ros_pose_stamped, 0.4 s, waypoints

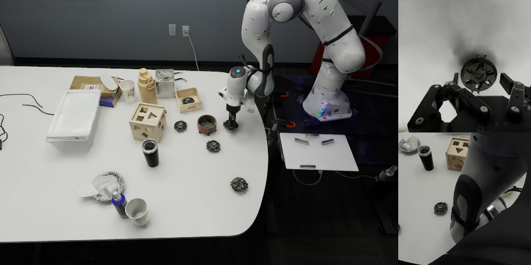R 405 -6 37, 0 0 -100, 3 100 0, 79. Camera 533 977 1140, 3 -64 -77, -100 -4 0
pose: {position: {x: 0.4046, y: -0.0056, z: 0.0374}, orientation: {x: 0.013, y: 1.000, z: -0.001, w: 0.001}}
gripper: {position: 0.0785}

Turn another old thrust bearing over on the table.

pose: {position: {x: 0.4181, y: 0.0283, z: 0.0821}, orientation: {x: -0.149, y: 0.983, z: -0.102, w: 0.006}}
gripper: {position: 0.0874}
